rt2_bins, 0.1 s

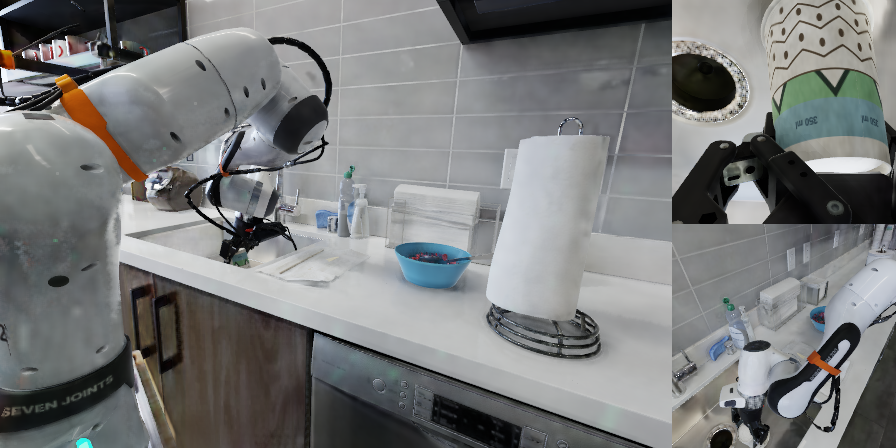R 411 559 100, -16 34 -93, -90 -43 0, 67. Camera 19 -429 460, 62 75 -21, 78 -63 3

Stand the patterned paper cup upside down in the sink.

0 128 127 127 138 133 128 62
